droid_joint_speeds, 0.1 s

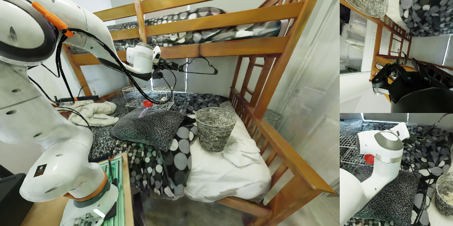R joints 0 -9 34 -114 -83 151 86, 606 350 550, 95 2 -30, -7 98 -16, 51. Camera 235 -351 620, 33 81 -48, 91 -40 -5

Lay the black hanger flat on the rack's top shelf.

[0.00, 0.06, 0.00, 0.05, -0.03, -0.02, 0.00, 0.43]
